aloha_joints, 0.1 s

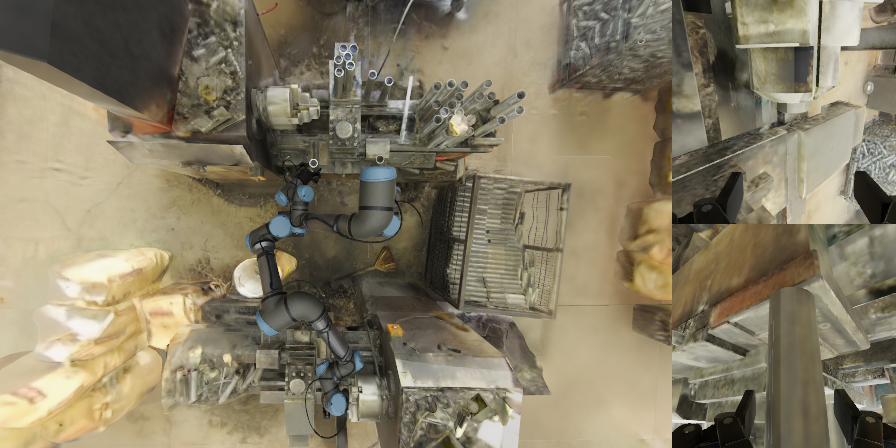R joints -3 -112 -109 -87 46 -42, 339 116 1010, 67 -46 -59, 57 82 0, 65. L joints 120 -141 -51 -47 59 -63, -935 60 1121, -65 20 -73, -74 3 67, 87. Camera 51 10 2105, -4 -1 -100, 0 -100 1
[2.087, -2.469, -0.887, -0.815, 1.035, -1.096, 0.99, -0.055, -1.947, -1.911, -1.522, 0.804, -0.736, 0.75]

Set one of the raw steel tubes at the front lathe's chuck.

[2.087, -2.469, -0.887, -0.815, 1.035, -1.096, 1.00, -0.055, -1.947, -1.913, -1.521, 0.804, -0.736, 0.71]
